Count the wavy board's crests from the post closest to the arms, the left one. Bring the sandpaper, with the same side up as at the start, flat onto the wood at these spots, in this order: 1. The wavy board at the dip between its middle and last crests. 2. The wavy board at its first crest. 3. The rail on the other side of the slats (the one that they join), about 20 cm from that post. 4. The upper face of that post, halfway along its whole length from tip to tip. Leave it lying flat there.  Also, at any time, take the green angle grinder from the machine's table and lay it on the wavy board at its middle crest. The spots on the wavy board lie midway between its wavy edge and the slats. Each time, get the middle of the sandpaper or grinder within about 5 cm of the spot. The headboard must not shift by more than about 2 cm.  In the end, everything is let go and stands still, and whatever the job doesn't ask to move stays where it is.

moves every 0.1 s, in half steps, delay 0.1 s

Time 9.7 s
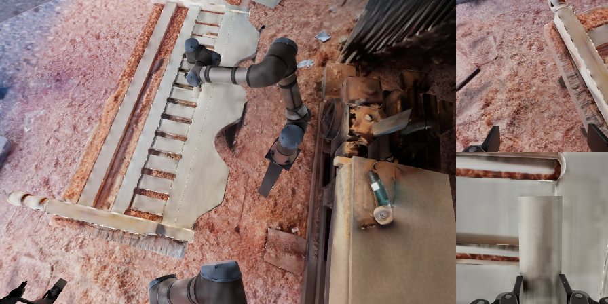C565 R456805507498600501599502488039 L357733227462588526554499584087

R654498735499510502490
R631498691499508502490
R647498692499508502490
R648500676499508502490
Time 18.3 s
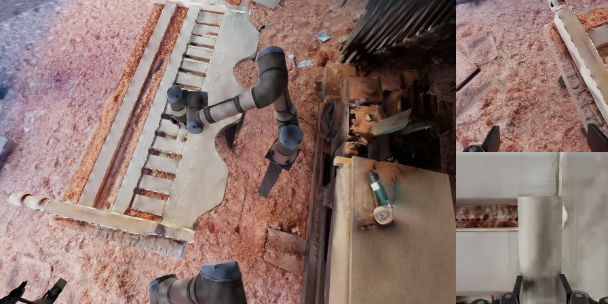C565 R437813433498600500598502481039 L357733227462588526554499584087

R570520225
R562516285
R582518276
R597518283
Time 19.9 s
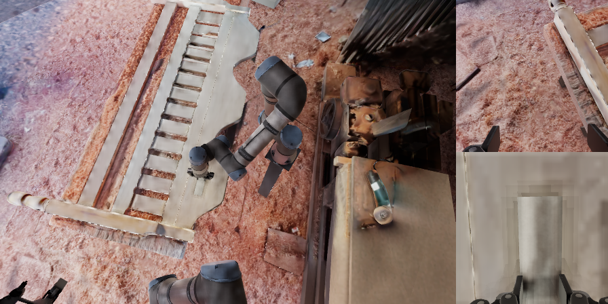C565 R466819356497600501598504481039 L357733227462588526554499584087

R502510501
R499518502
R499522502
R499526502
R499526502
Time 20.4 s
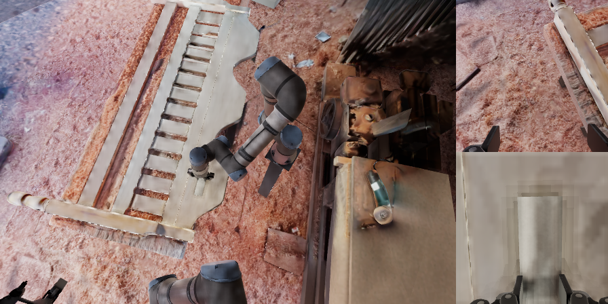C565 R466820356496600501598504481039 L357733227462588526554499584087

R499522502
R499518502
R499512502500500500540
R499506502500500500540
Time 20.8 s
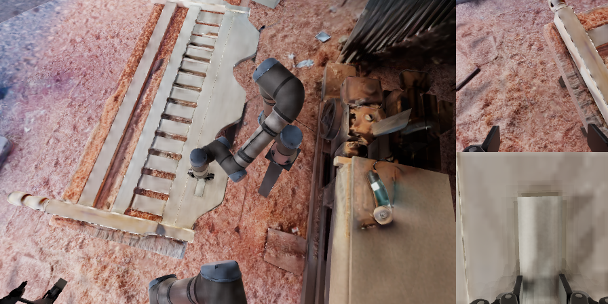C565 R466823356496600501598504481039 L357733227462588526554499584087

R499502502500500500540
R499500502500500500540
R500488500500500500540
R500476500500500500524
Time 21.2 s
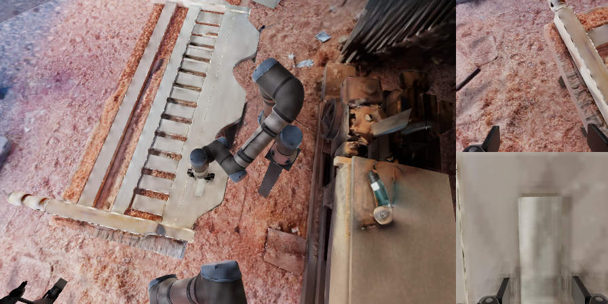C565 R466823356496600501598504481072 L357733227462588526554499584087

R502464501500500500509
R500456500500500500509
R500464500
R498474499
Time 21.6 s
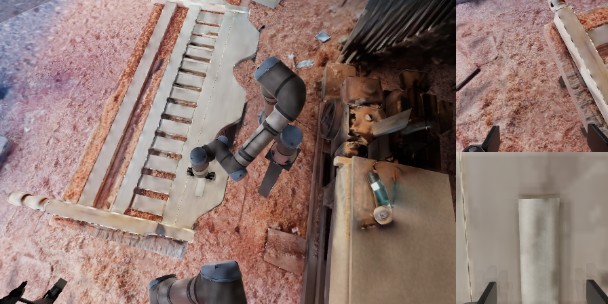C565 R467821356496600501598504481088 L357733227462588526554499584087

R498486499
R498492499
R498496499
hold
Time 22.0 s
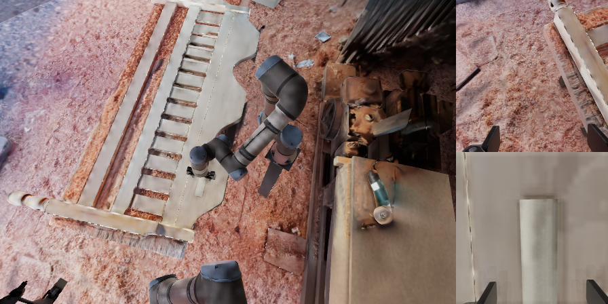C565 R467818356497600501598504481088 L357733227462588526554499584087

R502496489500496500500
R512492463500488500500
R533486421501472498500
R558478371501454498500
R591468321501436498500
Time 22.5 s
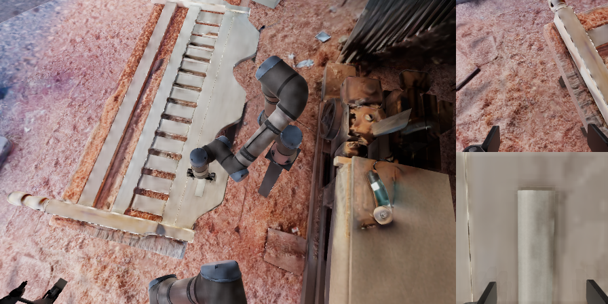C565 R468817352497600501599504486088 L357733227462588526554499584087

R629460281499418497500
R611468319499432497500
R644462303499422497500
R679456292501412498500
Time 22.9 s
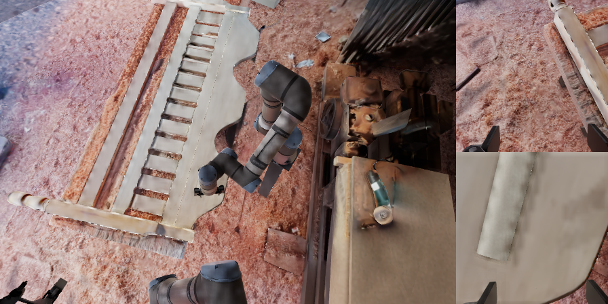C565 R480813329497600501599503514088 L357733227462588526554499584087

R652464334501428498500
R692458320501414498500
R728454320501404498500
R691462358501422498500
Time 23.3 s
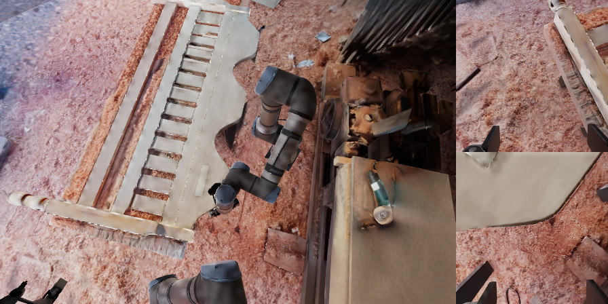C565 R497808309498600500591502542088 L357733227462588526554499584087

R727456357501412498500
R755452370501408498500
R708462402501426498500
R731460410501420498500
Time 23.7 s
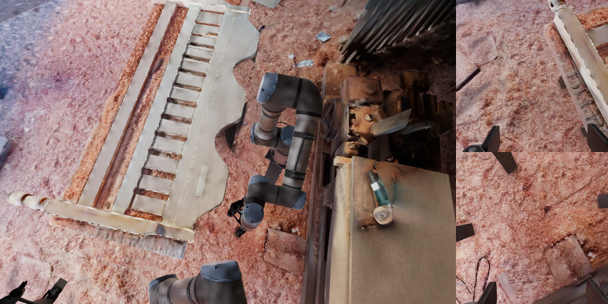C565 R527802288498600500566501575088 L357733227462588526554499584087

R740458426501418498500
R690468448501436498500
R697466459501434498500
R686468471501438498500
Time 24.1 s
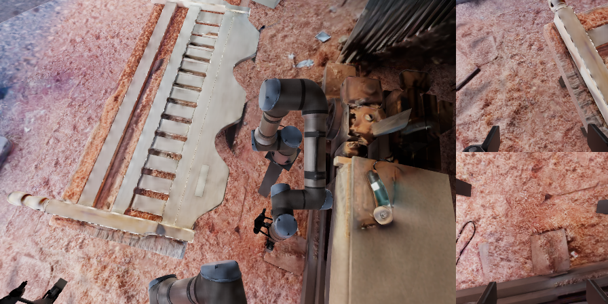C565 R554798279499600500539500592088 L357733227462588526554499584087

R672472482501444498500
R639478488501454498500
R594484495501470498500
R557492497500482500500
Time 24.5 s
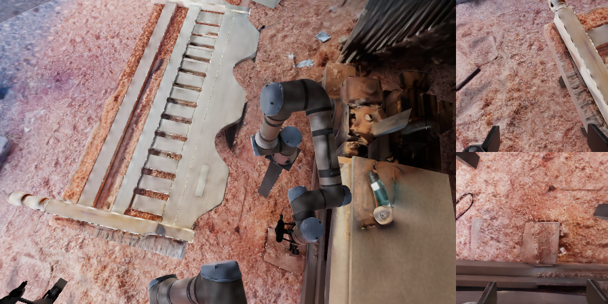C565 R574794276500600500517500599088 L357733227462588526554499584087

R530496498500490500500
R514498500
R506500499
hold
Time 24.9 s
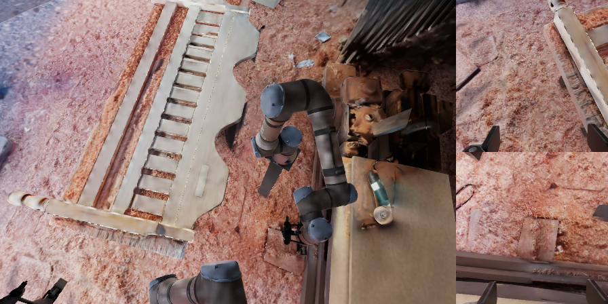C565 R579793276500600500511500599088 L357733227462588526554499584087

hold
L499500504
L497502515499504497500
L494506532499510497500
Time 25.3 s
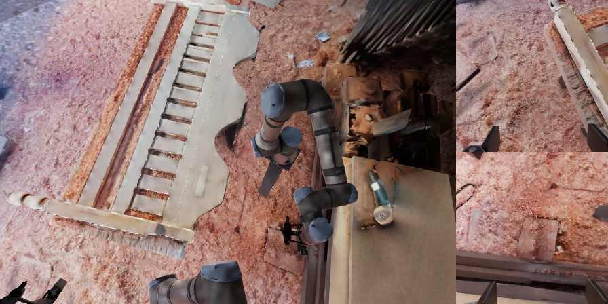C565 R579793275500600500511500599088 L357733227462588526554499584087

L489512553499516494500
L487518578498522492500
L487526604496528488500
L490534632494536487500
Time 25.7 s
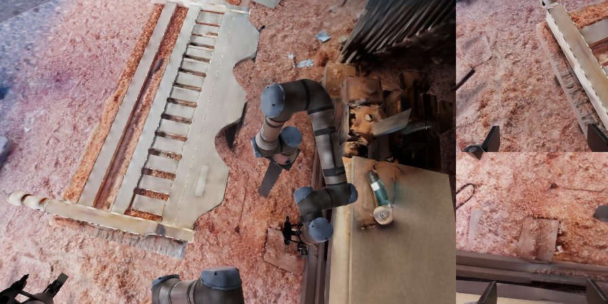C565 R579793275500600500510500599088 L356734231464589528558498581087

L495544661491540485500
L506556691489546483500
L524568719488550482500
L545582745487554484500
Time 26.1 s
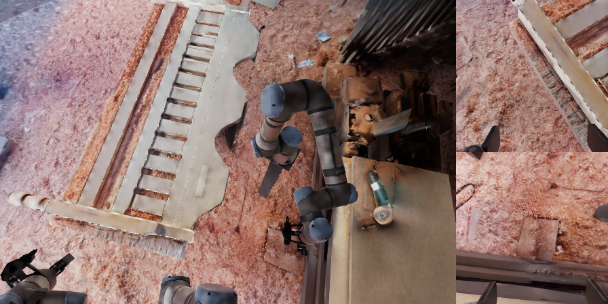C565 R579793275500600500511500599088 L355739251476592530571496570087

L542566695489542488500
L565576710488544490500
L594590725485546490500
L582574681487538494500
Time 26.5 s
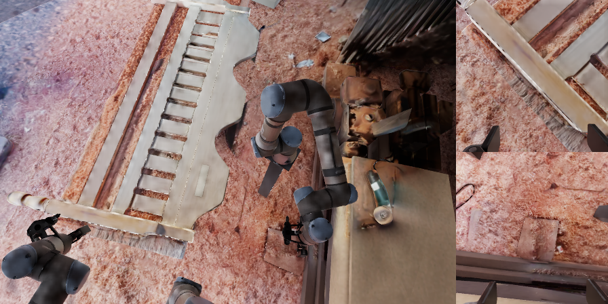C565 R579793275500600500511500599088 L360748277488595529584494555087

L615590704484542495500
L650606720482546495500
L628586677486538496500
L667604693485542497500
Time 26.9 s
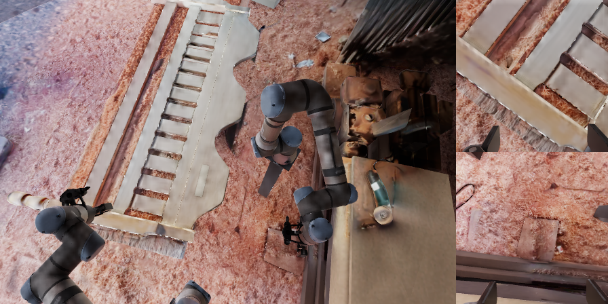C565 R579793275500600500511500599088 L373759302495597524592495539087

L630578638488530500500
L671598655486536500500
L713616664484542502500
L679596632487534501500
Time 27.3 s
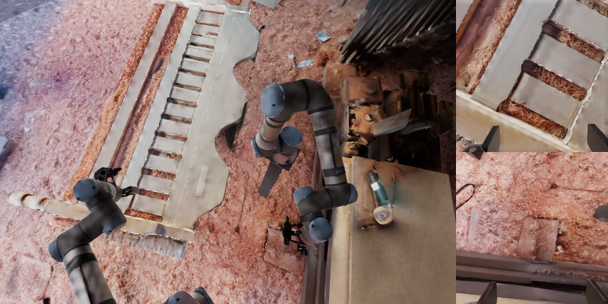C565 R579793275500600500511500599088 L391770322499598519597496525087

L717614635486538503500
L664584593489528502500
L699600594488532504500
L728614590488536504500
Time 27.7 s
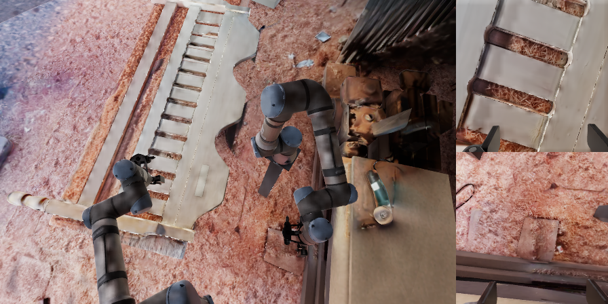C565 R579793275500600500511500599088 L415782338501599513599497510087

L689592569491530503500
L710602563491532506500
L716604551491532506500
L722608540490532508500
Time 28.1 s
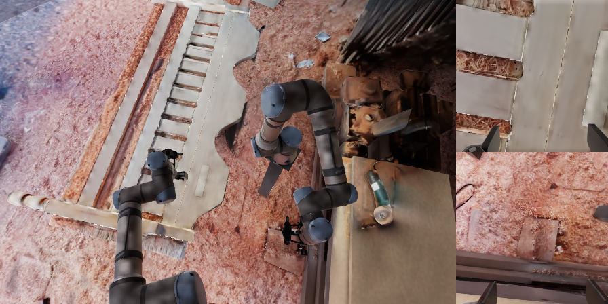C565 R579793275500600500511500599088 L439795347501600509600499497087

L713602529493528507500
L682588519493524507500
L637566511497518505500
L589544506498512503500
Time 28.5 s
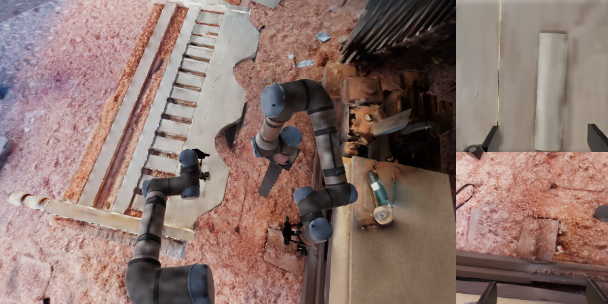C565 R579793275500600500511500599088 L464807351499600505599502485087

L551526502499506502500
L528514501
L513506502
L506502502
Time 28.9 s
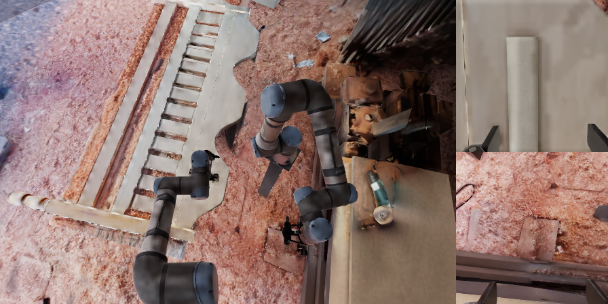C565 R579793275500600500511500599088 L472811351498600505598503481087

hold
hold
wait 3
L486528510
L464580526499502502500
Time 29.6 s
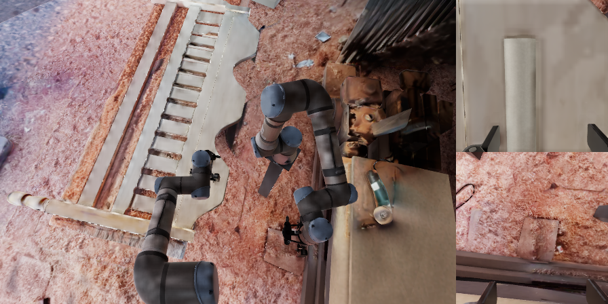C565 R579793275500600500511500599088 L473811352498600505598503481087

L449606534
L454594530
L465568520
L479540510
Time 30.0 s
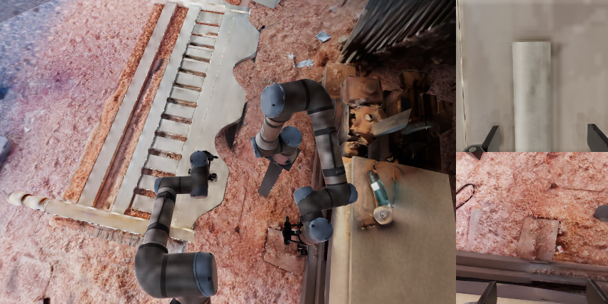C565 R579793275500600500511500599088 L469819355498600504598503480087

L488522504
L493512500
L496506499
L497504498
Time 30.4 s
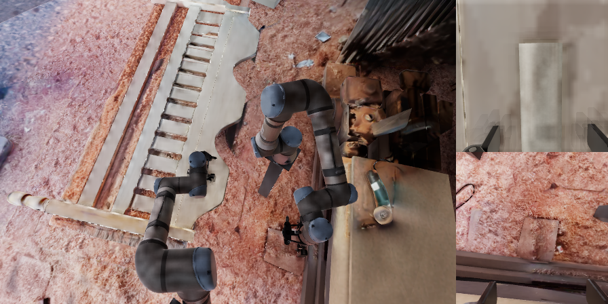C565 R579793275500600500511500599088 L467824356497600504598503480087

hold
hold
hold
hold
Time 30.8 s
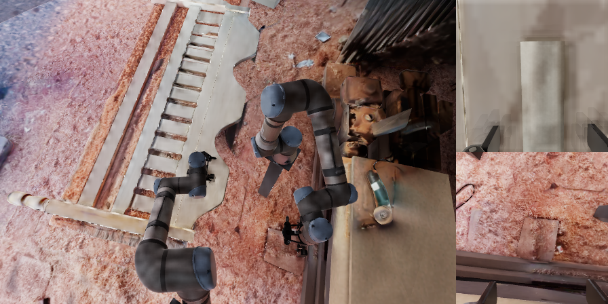C565 R579793275500600500511500599088 L467825356497600504598503480087

hold
L502498501500500500460
L502498501500500500460
L502498501500500500460
hold
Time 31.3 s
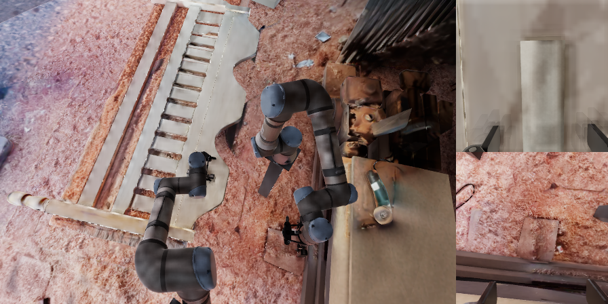C565 R579793275500600500511500599088 L467825356497600504598503480080

L501498503500500500460
L501498503500500500460
L503500499500500500460
L502500501500500500460
